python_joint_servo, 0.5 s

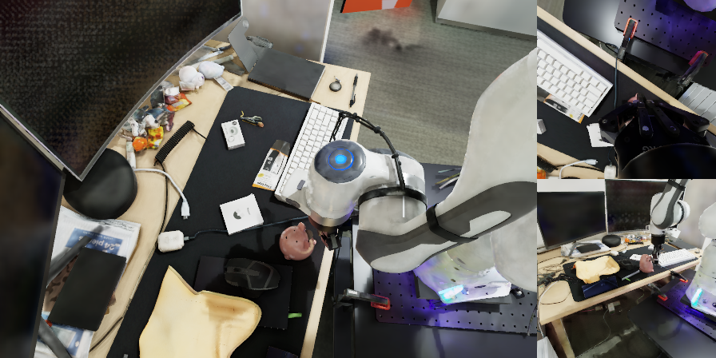R joints -17 -14 12 -173 -1 156 -26, 287 -39 77, -7 -3 -100, -34 94 -1, 2. Camera 396 226 839, 3 -46 -89, -100 -6 0
arm.servo_j([-0.305, -0.240, 0.214, -3.020, -0.016, 2.726, -0.453])
arm.gripper.move(0.002)

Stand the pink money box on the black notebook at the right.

arm.servo_j([-0.289, -0.240, 0.221, -2.966, -0.004, 2.667, -0.439])
arm.gripper.move(0.003)
